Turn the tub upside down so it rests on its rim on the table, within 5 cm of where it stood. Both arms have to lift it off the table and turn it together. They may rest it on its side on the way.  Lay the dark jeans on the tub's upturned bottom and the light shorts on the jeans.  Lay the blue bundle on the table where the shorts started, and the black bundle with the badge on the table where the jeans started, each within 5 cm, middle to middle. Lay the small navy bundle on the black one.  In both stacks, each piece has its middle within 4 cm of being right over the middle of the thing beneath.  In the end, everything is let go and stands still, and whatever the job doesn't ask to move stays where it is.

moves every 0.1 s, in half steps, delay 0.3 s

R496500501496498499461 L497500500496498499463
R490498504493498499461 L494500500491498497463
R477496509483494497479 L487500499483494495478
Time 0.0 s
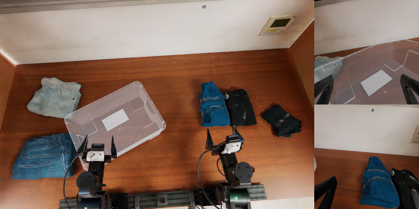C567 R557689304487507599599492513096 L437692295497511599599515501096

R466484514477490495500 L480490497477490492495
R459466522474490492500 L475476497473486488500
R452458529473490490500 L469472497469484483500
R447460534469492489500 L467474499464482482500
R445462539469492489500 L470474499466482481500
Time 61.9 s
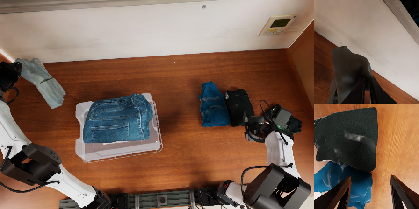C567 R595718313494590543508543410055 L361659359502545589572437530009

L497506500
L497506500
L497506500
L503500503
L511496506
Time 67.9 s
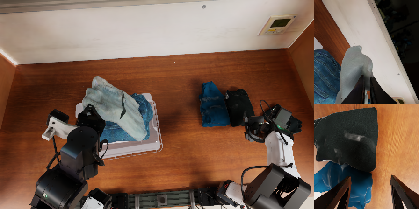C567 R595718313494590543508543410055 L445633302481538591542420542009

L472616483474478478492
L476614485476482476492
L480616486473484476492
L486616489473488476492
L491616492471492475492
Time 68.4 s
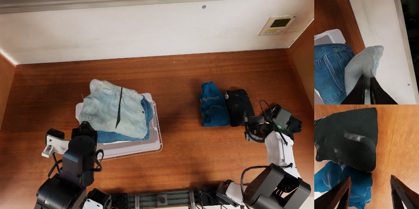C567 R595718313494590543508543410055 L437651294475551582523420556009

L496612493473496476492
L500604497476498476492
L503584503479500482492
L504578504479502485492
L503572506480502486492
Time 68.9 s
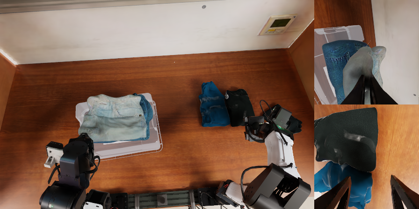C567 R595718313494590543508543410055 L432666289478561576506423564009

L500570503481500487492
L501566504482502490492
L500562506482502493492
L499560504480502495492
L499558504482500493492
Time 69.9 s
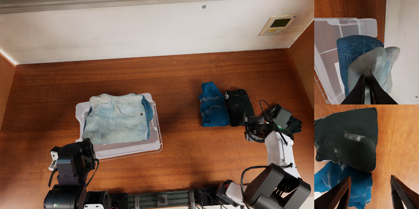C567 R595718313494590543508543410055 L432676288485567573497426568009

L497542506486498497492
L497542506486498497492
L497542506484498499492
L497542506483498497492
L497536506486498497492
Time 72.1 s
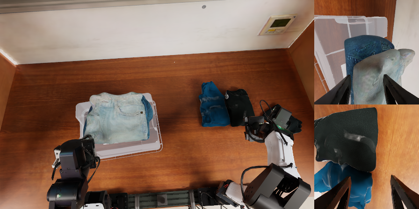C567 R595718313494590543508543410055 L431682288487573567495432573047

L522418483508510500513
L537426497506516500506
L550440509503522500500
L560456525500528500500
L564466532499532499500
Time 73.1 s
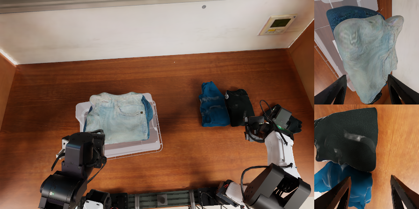C567 R595718313494590543508543410055 L447669289504577564513436576060

L592466529507540496500
L594466527507542496500
L592470526506542497500
L592474526506542497500
L594476525507542496500
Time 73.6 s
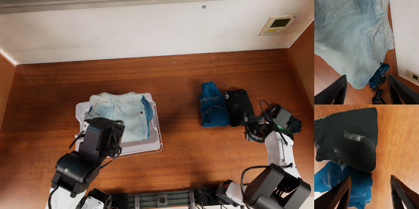C567 R595718313494590543508543410055 L465667298521578559531438572060

L592484523507542496500
L592490523506542497500
L592498523504542499500
L592502523504542499500
L588508522506542497500
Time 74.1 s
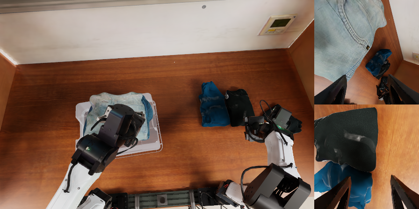C567 R595718313494590543508543410055 L480668304532578553545438564060

L586512520506542497500
L585516519504542496500
L585520519503542497500
L582524519503540497500
L584526518506540497500
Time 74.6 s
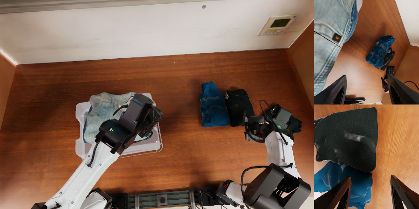C567 R595718313494590543508543410055 L496675310542579544558439554060

L582528516506538497500
L581528515506538497500
L581528515506538497500
L581530515507536496500
L584530515507536496500
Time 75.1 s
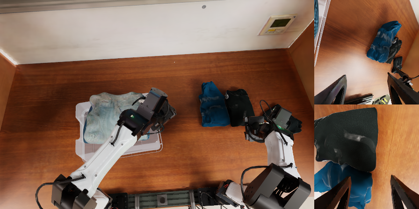C567 R595718313494590543508543410055 L510688316549581532569441542060

L582532513507534496500
L584532512507534496500
L584532509507534496500
L585532508508532494500
L585534508508532494500
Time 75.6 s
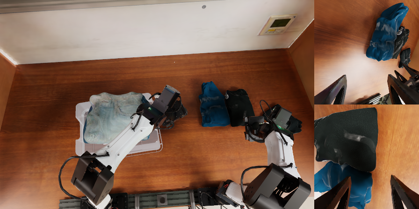C567 R595718313494590543508543410055 L522698320553581523576442531060

L562516502506524494500
L558512501506522494500
L557506502507522493500
L562510502508522491500
L549506495506518494500
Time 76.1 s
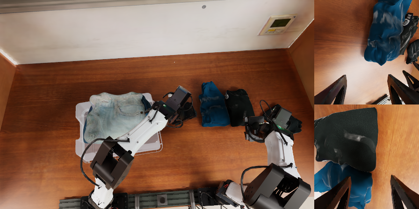C567 R595718313494590543508543410055 L533710322555582516579443520060

L542504494504516496500
L542496497506516494500
L541498498506516494500
L540500497506514494500
L538498495506514494500
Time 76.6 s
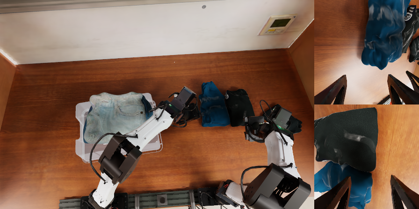C567 R595718313494590543508543410055 L539714323557581513580442513060

L538496495506512494500
L538494495506512494500
L538496495506514494500
L534492497506512494500
L530490498504510493500
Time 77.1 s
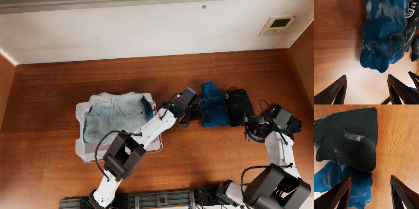C567 R595718313494590543508543410055 L542717323557581512581442510060

L525484497504510493500
L525484497504510493500
L525484497503508494500
L525484497503508494500
L520488494503508497500
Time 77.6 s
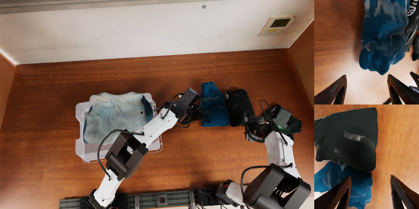C567 R595718313494590543508543410055 L543719323558581511581442509060

L510496493
L504500496
L500504497
hold
hold
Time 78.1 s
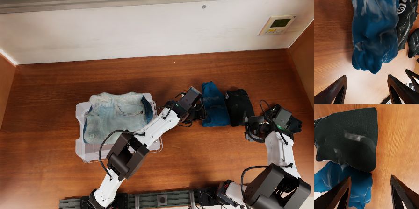C567 R595718313494590543508543410055 L546716323560579511579439504060

hold
hold
R499510504 L504508501
R499520507 L509516503
R497544511 L518538504
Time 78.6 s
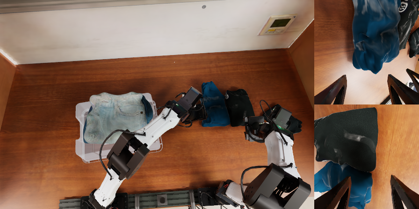C567 R595718314495590543508543410055 L546717323560580510580440504060

R493562510 L526550505
R489560500494500503500 L523540505
R484552502494500503500 L518532507
R486544506 L519520513503494497500
R486544506 L519516515504494496500
R484544499493500504500 L514520511501494499500
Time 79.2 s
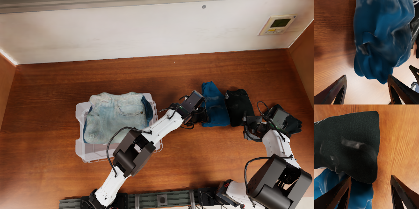C567 R597725317496589545508545411055 L550725322559580508581441503060

R486534497494500503500 L510518510500494500500
R487530499 L507520507499494501500
R486528500 L504522507499492501500
R486530500 L506524506499492501500
R484530499 L504528504497494503500
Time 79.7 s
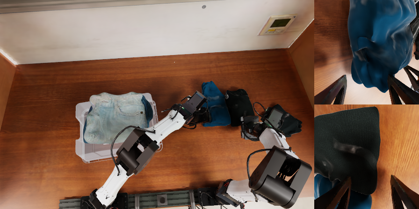C567 R597731319496589545507545411055 L553727323561579509579439501060

R486526497 L501526504497494503500
R486524494494498503500 L497526503497494503500
R486524492494498503500 L496526501497494506500
R486522492494498503460 L496526501496494504460
R486520492494498503460 L494526503496494504460
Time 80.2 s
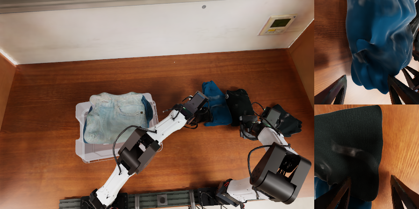C567 R597733320496589545507545411055 L555728324562578509578438501060

R486524483489500503465 L486536500496492507461
R483532478487500504482 L482542499494492509476
R481532479487500504491 L482546496493492510485
R480532478487500504491 L480546495493492510485
R481530479487500504491 L482544496493492510485
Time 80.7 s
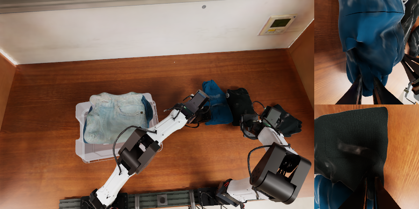C567 R598732322497588548508548413009 L557725325564576510576435500016

R481530479489500506491 L482544496493492510490
R481530479489500506491 L482544496493492510490
R480530480489498506491 L482544496493492510490
R480530480489498506491 L482544496493492510490
R480530480489498506491 L482544496493492510490
R480530480489498506491 L482544496493492510490
R480530480489498506491 L482544496493492510490
R480530480489498506491 L482544496493492510490
R480530480489498506491 L482536496490492510490
R480528480489498506491 L482530496487492507490
R481528482489498506491 L482508499479490504490
R481528482490498504491 L484488502472488500490
R481528482490498504491 L489458503460486495490
R481528482489498506491 L492432506455486486490
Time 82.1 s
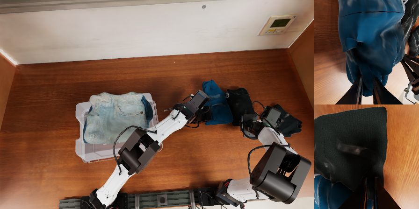C567 R598732322497588548508548413009 L557725325564576510576436500016

R480530480489498506491 L497410511452484481490
R481528482490498504491 L504396516453482474490
R481528482490498504491 L512384520456478471490
R480530480489498506491 L514378520457476466490
R480530480489498506491 L514374520459474465490
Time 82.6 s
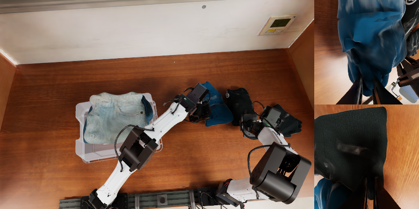C567 R598732322497588548508548413009 L555717324564577494576439524014

R480530480489498506491 L514376517459472465490
R480530480489498506491 L513376515460468466490
R480528480489498506491 L513374515461466468490
R480528480489498506491 L513360515466464466490
R481528482490498504491 L509346514469462466490
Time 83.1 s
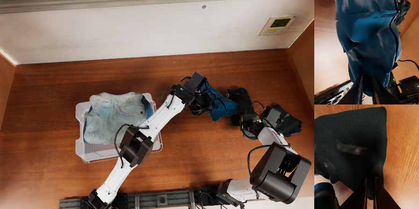C567 R598732322497588548508548413009 L557704328574566490562439550014

R481528482490498504491 L502340510476464468490
R480528480489498506491 L493356501484474473490
R480530480489498506491 L492360500488476477490
R481528482490498504491 L493374501494480480490
R481528482490498504491 L493378504500482480490
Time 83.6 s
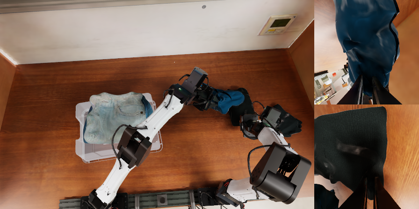C567 R598732322497588548508548413009 L562693332584554497537446575014

R481530479489498506491 L489386503504488482490
R481530479489498506491 L487392499508492483490
R480530480489498506491 L489396497511496486490
R480530480489498506491 L487398496514498486490
R480528480489498506491 L489398497514500486490
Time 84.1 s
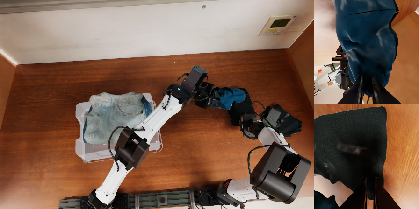C567 R598732322497588548508548413009 L562689334586552502528451583014

R480528480489498506491 L489398494514500486490
R481528482490498504491 L490404496514500486490
R481528482490498504491 L491418494511500489490
R480528480489498506491 L496444496508502491490
R480530480489498506491 L499478499
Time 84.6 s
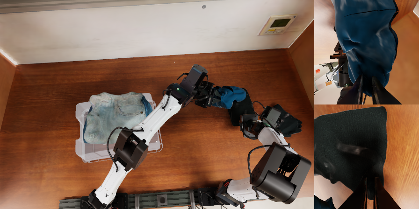C567 R598732322497588548508548413009 L562684334587550504526449582014

R481528482490498504491
R481528482490498504491 L501504501
R481530479489498506491 L501504501
R481530479489498506491 L501504501
R480530480489498506491 L501504504
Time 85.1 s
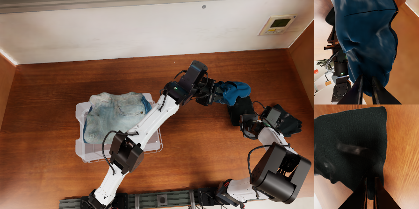C567 R598732322497588548508548413009 L561676333588546505524445580014

R480528480489498506491 L501504504
R480528480489498506491 L501504504
R481528482490498504491 L501508504
R481528482490498504491 L500510503
R480528480489498506491 L500510503
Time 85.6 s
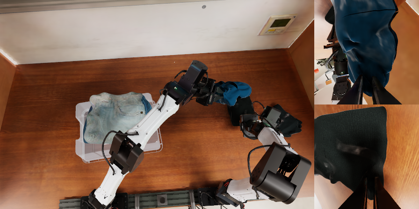C567 R598732322497588548508548413009 L561675332589546505524445580014

R481530479489498506491 L500510503
R481528482490498504491 L500510503
R481528482490498504491 L501510501
R481530479489498506491 L501510501
R481530479489498506491 L501510501
R480530480489498506491 L496510504
R480528480489498506491 L492506506
R480528480489498506491 L480502514499498501490
R481528482490498504491 L470502519500496503490
R479518482490498504491 L452502532500494503490
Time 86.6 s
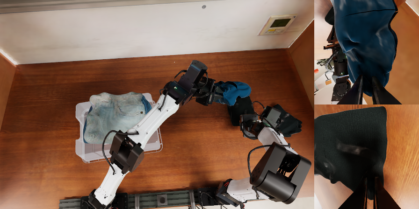C567 R598732322497588548508548413009 L561676333589546505524445580014

R476508479489498506491 L435502537499492504490
R474502480490498504491 L432502535499494504490
R462490482492498503491 L430500532499494504490
R453478485493498501491 L430496526499496504490
R446470486 L428494525499496504490
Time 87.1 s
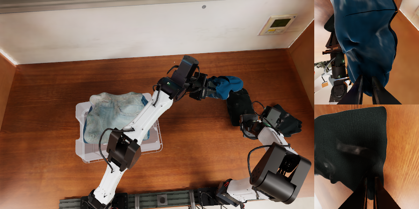C567 R597732321497588547508547412009 L553676341588546510520445581014

R435472489 L424488526500494503490
R425478491 L422482528503492500490
R415482490 L422480525501492501490
R415484490504504501491 L421480521501492501490
R418486492506506500491 L422472519503492500490
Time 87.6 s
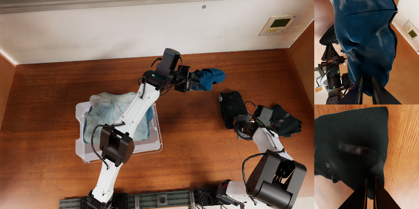C567 R587730318495591541509541409009 L538679351586549515515447583014

R419486494506508500491 L422468519503492500490
R418488495506508500491 L422470516501492499490
R418486495506508500491 L421466518504490499490
R421488495508508500491 L424464518504490499490
R421488495508510500491 L424464518504490499490
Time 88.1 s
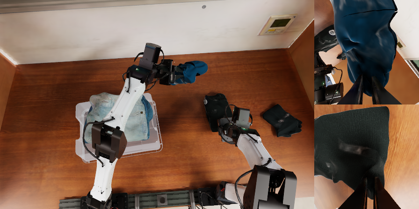C567 R566729314494592539512540409009 L520681362583551523508449586014

R421490495507510501491 L425464516504488499490
R421490495507510501491 L425462516504488499490
R428496496507510501491 L425462516504488499490
R429500498507510501491 L424462518506488497490
R445508499506510500491 L424460518506488497490
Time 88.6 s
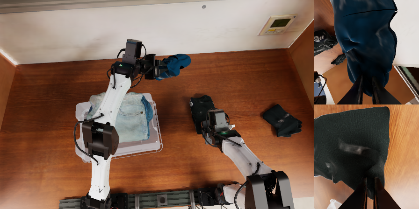C567 R550729312494592539513540409009 L505681369581550531499449586014

R456512502504510501491 L424460518506486497490
R473508507506510500491 L424460518507486499490
R483506506504506501491 L425462516506486497490
R487504504 L424462515506486497490
R490504502 L422462513506486497490
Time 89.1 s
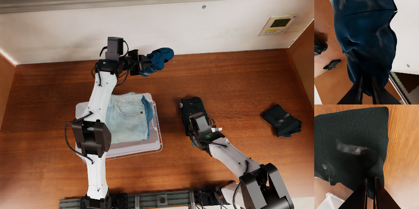C567 R538731310496591541511541409009 L488681376577550540489449585014

R490502502501500501539 L421464512506486497490
R492502500501500501539 L422466511506486497490
R493500501501500501526 L422468508506488497490
R493494504 L424468506506488497490
R494484500 L422468505506488497490
